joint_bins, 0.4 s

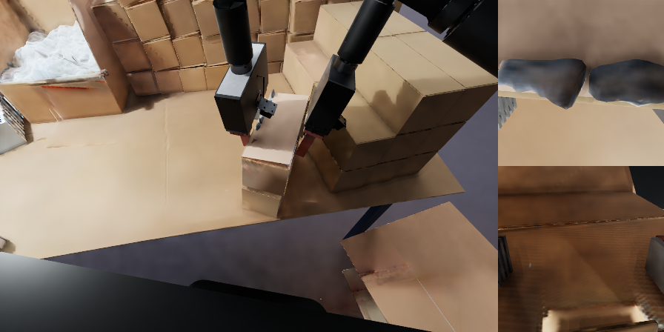R joints 9 95 14 -53 -76 -99 -17, 478 -55 170, -14 22 -97, -97 16 18, 70. L joints -68 117 80 -80 -26 -63 -93, 489 61 176, 15 -11 -98, -97 15 -17, 69. Torso joints 430. Base. Head 10 52. Camera 105 9 539, 61 9 -79, 16 -99 1

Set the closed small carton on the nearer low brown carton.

127 128 127 125 128 130 130 254 130 124 122 126 136 134 124 255 128 128 128 128 128 128
